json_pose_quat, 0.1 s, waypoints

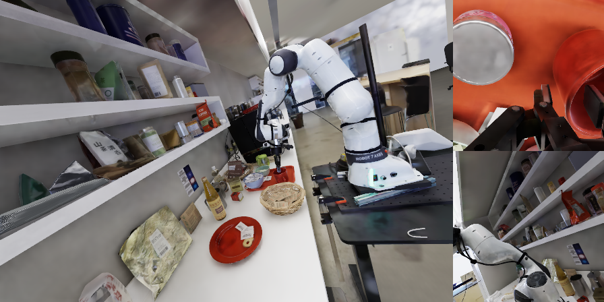R 395 -269 78, 18 19 -97, -22 96 15, 36. Camera 237 763 547, 41 -89 -20, -88 -32 -36
{"arm": {"position": [0.395, -0.269, 0.078], "rotation": [0.098, -0.103, 0.986, 0.084], "gripper": 0.036}}

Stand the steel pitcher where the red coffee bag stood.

{"arm": {"position": [0.393, -0.270, 0.100], "rotation": [0.098, -0.098, 0.987, 0.084]}}
